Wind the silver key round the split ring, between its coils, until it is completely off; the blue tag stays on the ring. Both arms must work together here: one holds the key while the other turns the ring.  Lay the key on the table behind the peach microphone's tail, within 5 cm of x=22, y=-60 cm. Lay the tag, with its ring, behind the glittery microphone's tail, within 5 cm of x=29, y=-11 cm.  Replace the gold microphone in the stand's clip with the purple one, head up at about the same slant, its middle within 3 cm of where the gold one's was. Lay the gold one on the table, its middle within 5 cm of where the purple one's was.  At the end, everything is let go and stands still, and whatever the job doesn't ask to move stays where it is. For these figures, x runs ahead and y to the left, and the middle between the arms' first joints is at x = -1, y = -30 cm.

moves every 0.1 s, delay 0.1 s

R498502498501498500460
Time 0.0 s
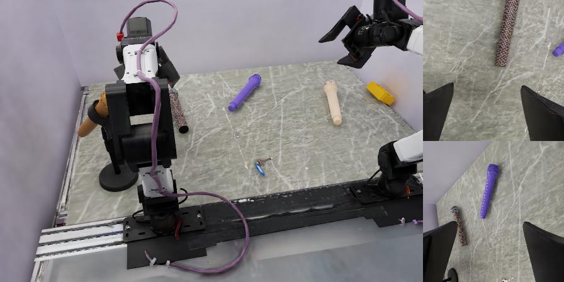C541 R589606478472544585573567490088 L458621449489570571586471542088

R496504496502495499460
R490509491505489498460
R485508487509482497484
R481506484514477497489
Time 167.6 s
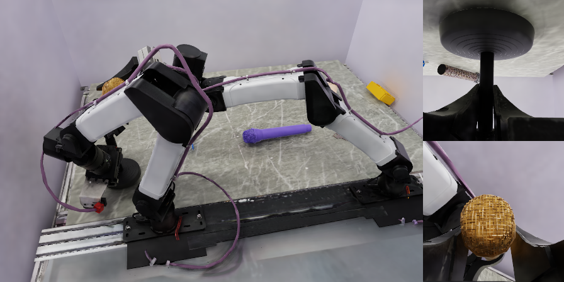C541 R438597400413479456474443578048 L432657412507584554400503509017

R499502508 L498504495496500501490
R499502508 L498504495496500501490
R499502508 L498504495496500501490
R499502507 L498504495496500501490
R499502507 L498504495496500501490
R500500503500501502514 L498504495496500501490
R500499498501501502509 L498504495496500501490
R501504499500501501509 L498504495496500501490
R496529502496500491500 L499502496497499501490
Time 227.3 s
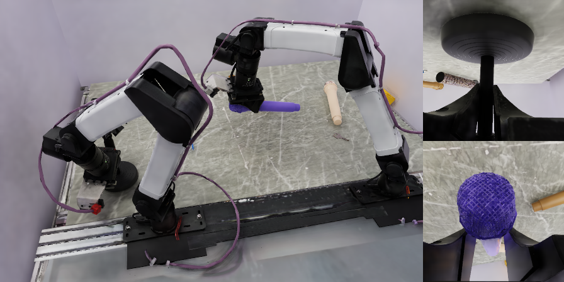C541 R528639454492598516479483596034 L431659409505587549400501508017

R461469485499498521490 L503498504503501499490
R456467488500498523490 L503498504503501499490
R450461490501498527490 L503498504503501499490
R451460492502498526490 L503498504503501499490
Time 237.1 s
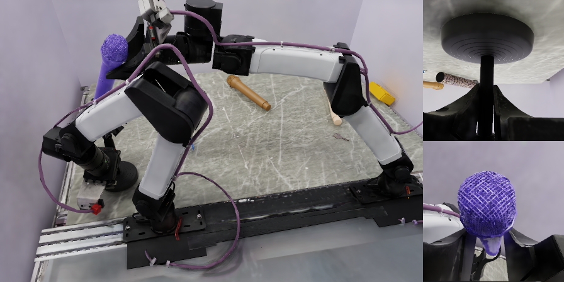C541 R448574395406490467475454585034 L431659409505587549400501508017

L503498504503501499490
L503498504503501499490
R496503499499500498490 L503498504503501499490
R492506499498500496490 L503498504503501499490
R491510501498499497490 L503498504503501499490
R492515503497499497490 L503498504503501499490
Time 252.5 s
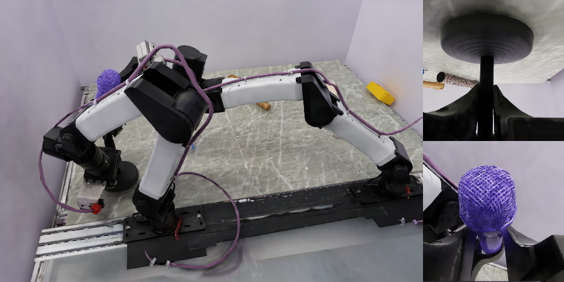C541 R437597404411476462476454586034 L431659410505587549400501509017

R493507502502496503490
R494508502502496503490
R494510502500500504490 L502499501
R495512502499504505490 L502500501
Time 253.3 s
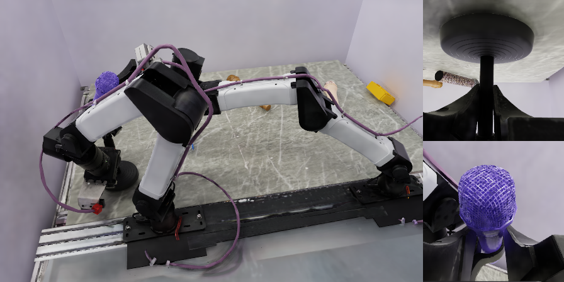C541 R435599405412475460474454585034 L431659410505587550400501508017

R494512501501501504490
R495510501501501504490
R496508500501501503490
R497507500502501503490
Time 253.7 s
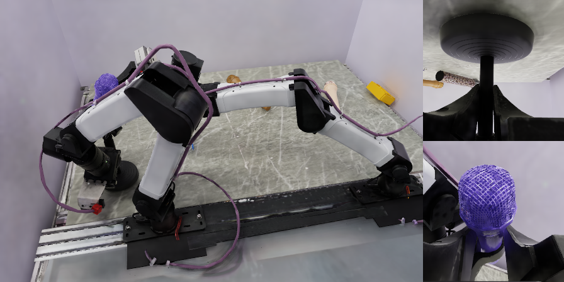C541 R435600405412474460475454585034 L431659410505586550400501508017

R497507500502501503490
R497506500502501503490
R497505500501501503490
R499502499
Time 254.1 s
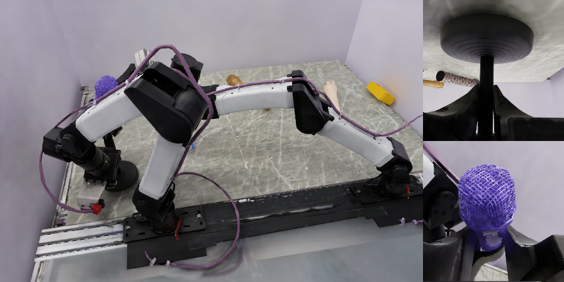C541 R434602405412473460476453585034 L431659410505586550400501509017

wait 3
R499502500
R499503500
R499503500
R499502499
R499502500
R499502500
R499502500501500500527
R500501500501500500527
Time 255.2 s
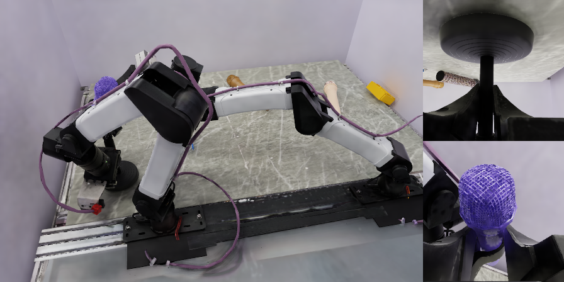C541 R434602405413472460476453585034 L431659410505586550400501509017

R500501499501500500525
R504483499501500504500
R504482501
R504483501
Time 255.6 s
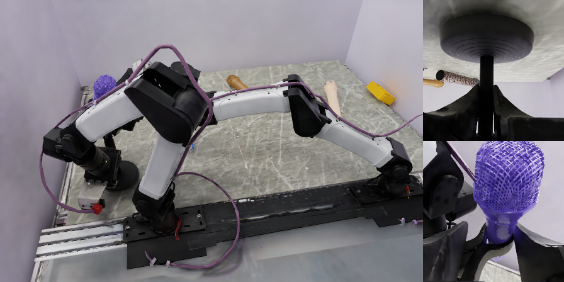C541 R433607405412475460475452584060 L431659410505586550400501508017

R504483501
R504483501
R504484501
R509485503
R513486505
R520488507
R523489509500499505500 L498499500
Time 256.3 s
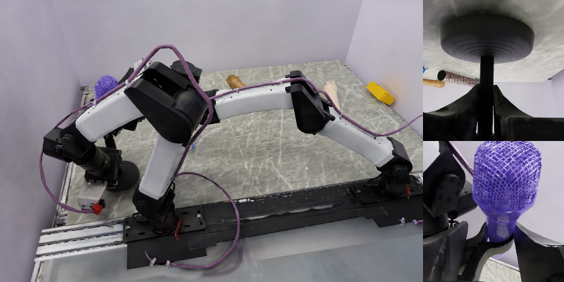C541 R435608405411477461475454585060 L432659410506586550400502509017

R520487506500498506500 L497499500
R518486507500498506500 L497499500
R516484507501498507500 L497499500
R517483508501498507500 L498499500
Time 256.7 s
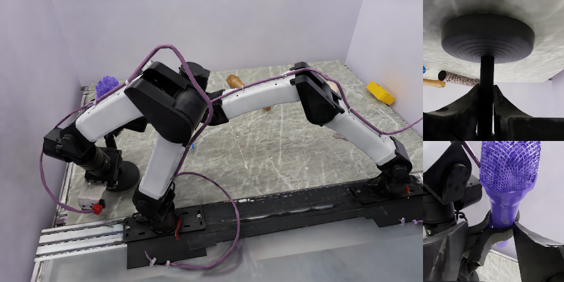C541 R439610405410479461474455585060 L432659410506586550400502509017

R516481510501499507500 L498499500
R513477510501499508500
R513474511502500509500
R514470511502500510500
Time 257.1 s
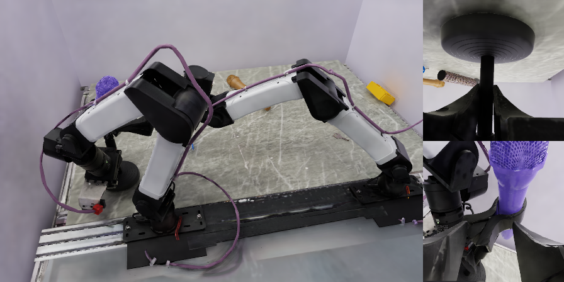C541 R442613406410481460471457585060 L432659410506586550400502509017

R515469512502500511500
R514468512503500511500
R511464510503500512500
R510455505503499514500
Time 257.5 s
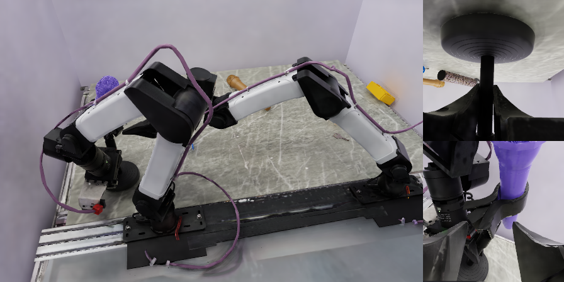C541 R444618408409484462471459586060 L432659410506586550400502509017

R509449501504499516500
R509449501504498516500
R509449501504498516500
R508448501504498516500
R508450501504499516500
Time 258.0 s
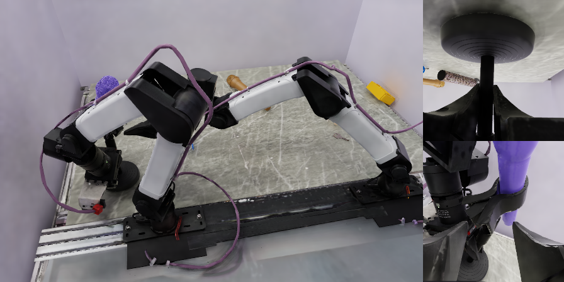C541 R445618409409484462471459586060 L432659410506586550400502509017

R506458501503499514500
R504469501502500511500
R501483500501500507500
R499493500500500503500
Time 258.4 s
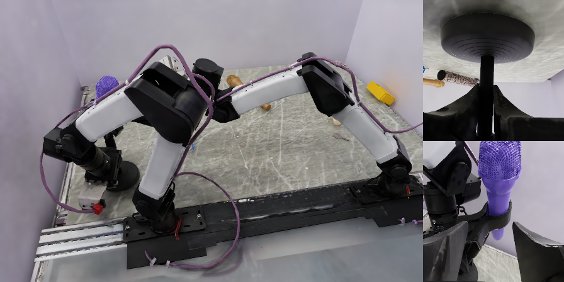C541 R447607409412475460474454585060 L432659410506586550400502509017

R499498500
R498502500
R498506500
R498507501
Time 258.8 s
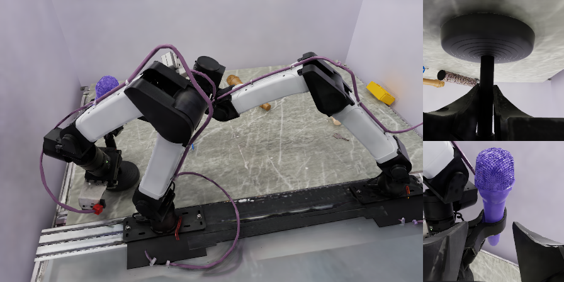C541 R447604409413472460476452585060 L432659410506586550400502509017

R498508500
R498508501
R498508501
R498507500
R498508500
R500502499
R501497497
R505485492499501500500
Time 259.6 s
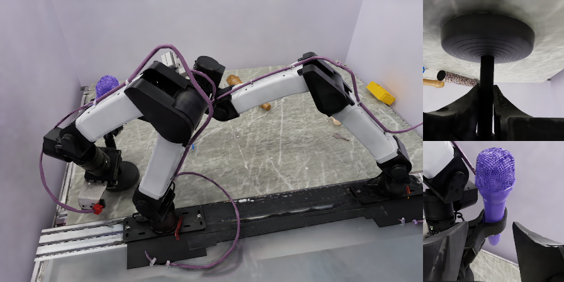C541 R447605409413473460476453585060 L432659410506587550400502509017

R508472488498501501500
R510461487498502502500
R511453482498501503500
R503459480498501503500
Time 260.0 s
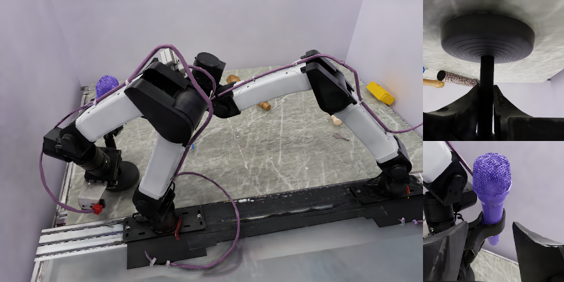C541 R447601409412473461476454585060 L432659410506587550400502509017

R495471481
R491483486
R489493490
R487506493498502497500
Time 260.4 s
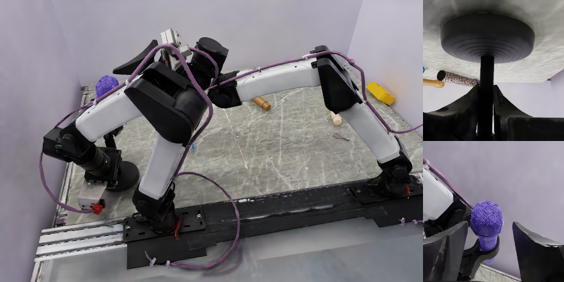C541 R448588404414468460478453585060 L432659410506587550400502509017

R484513493498501496500
R483519492498501495500
R484520493498501495500
R485519493499502495500
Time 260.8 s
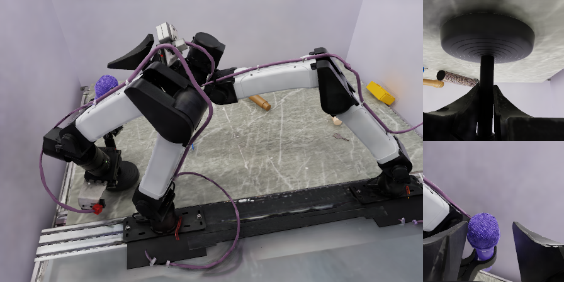C541 R445585403414468460478453585060 L432659410506586550400502508017

R486515492499501496500
R487514492499501497500
R490515493499501497500
R491518495499501496500
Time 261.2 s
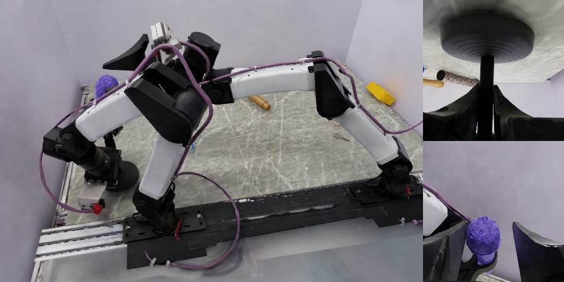C541 R443585402414468460478453586060 L432659410506586550400502508017

R492518495499501496500
R493517495499501497500
R493517495
R494515495
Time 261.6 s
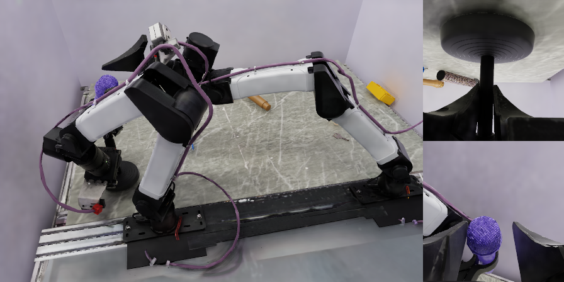C541 R442586402413469461478454586060 L432659410506586550400502508017

R496512496
R498505499
hold
R501499502
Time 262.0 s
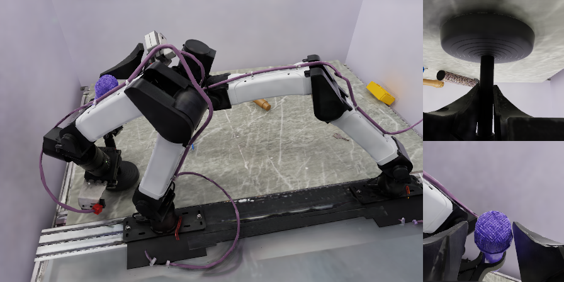C541 R441590401413471461477455586060 L432659410506586550400502508017

R501499502
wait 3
R501498502501500500460
R502496503501501500460
R502497502501500500460
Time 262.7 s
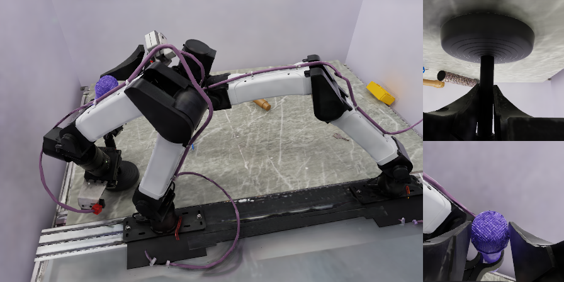C541 R441589401413470462478455586049 L432659410506587550400502509017

R502497502500500500460
R502497502500500499460
R502497502
R500500503501498499490
R498503503502497498490
R497505504500500500490
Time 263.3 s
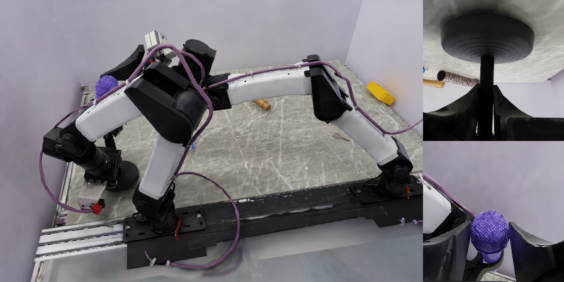C541 R441589401412470462478455586049 L432659410506587550400501509017

R495508503498503501490
R494510504499502501490
R493513506500500500490
R494514507501500500490
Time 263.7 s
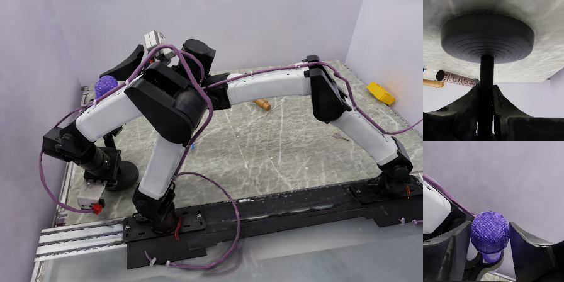C541 R441589401413470462478455586049 L431659410505586550400501508017

R495514505501500501490 L502501500
R498515502503500503490 L503501500
R501516500504500505490 L503501499
R504517499505500507490 L503501499
